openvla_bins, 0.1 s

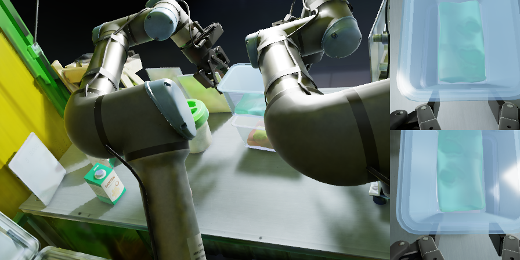R 269 -113 1079, -5 64 77, 46 -67 58, 61. L 93 -135 1189, 64 70 32, -45 67 -58, 60. Camera 866, -32 -73 -60

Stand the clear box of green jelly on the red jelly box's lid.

128 128 128 128 129 128 175 129 128 128 128 128 128 175
